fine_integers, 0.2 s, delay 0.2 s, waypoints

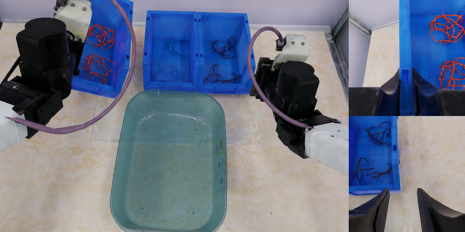R 441 -243 141, 94 -5 -35, -6 -100 -2, 41. L 445 235 238, 95 15 -28, 2 -91 -42, 11. Camera -3 4 725, 49 -3 -87, 0 -100 3
44060,-24255,14094,25624,-908,17889,4088,44484,23455,23806,-22385,3368,-16172,1051

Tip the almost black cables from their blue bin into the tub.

44523,-23086,14567,26067,-803,17911,4039,40197,24090,23752,-21529,4408,-14468,0
